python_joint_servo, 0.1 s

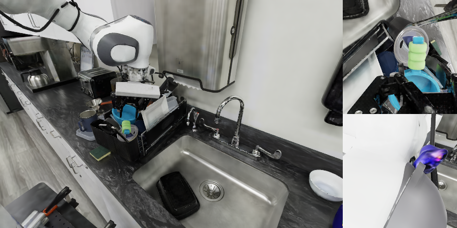R joints 1 -6 -9 -132 17 119 -65, 468 -5 398, -7 27 -96, -72 65 24, 56. Camera 71 -458 740, 73 46 -51, 52 -85 -3
arm.servo_j([0.016, -0.101, -0.150, -2.311, 0.291, 2.076, -1.128])
arm.gripper.move(0.056)

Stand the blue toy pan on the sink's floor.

arm.servo_j([0.031, -0.084, -0.146, -2.364, 0.308, 2.154, -1.138])
